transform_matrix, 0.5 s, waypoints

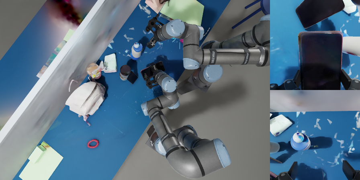R 438 -211 299, 34 0 -94, 0 -100 0, 88. L 329 -83 142, 43 -25 -87, 76 -43 49, 78. Camera 268 218 1452, 7 -9 -99, -82 -57 0
right matrix: 0.939 0.003 0.344 0.438 0.004 -1.000 -0.001 -0.211 0.344 0.002 -0.939 0.299; gripper: 0.088
left matrix: 0.496 0.755 0.429 0.329 0.869 -0.430 -0.246 -0.083 -0.001 0.494 -0.869 0.142; gripper: 0.078

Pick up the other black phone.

right matrix: 0.957 0.057 0.283 0.430 0.054 -0.998 0.017 -0.212 0.283 -0.001 -0.959 0.282
left matrix: 0.497 0.756 0.427 0.330 0.868 -0.429 -0.250 -0.086 -0.006 0.495 -0.869 0.144; gripper: 0.065
